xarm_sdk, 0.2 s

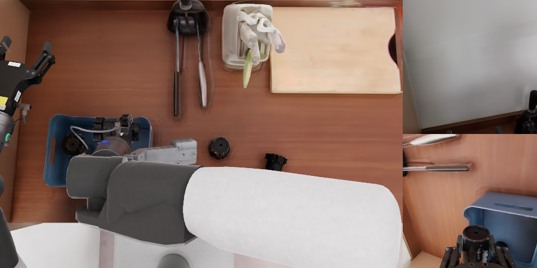R 436 46 152, 41 8 -91, -91 8 -40, 40. L 571 207 288, 96 -16 -23, -17 -99 0, 70. Camera 320 -111 849, 16 0 -99, 0 -100 0
right.set_servo_cartesian([435.6, 45.9, 152.3, -156.2, 6.0, -92.3])
right.set_gripper_position(489)
left.set_servo_cartesian([571.2, 206.6, 288.2, -179.7, -76.7, -10.0])
left.set_gripper_position(850)

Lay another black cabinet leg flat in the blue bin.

right.set_servo_cartesian([435.0, 46.0, 150.7, -156.1, 5.9, -92.4])
right.set_gripper_position(0)
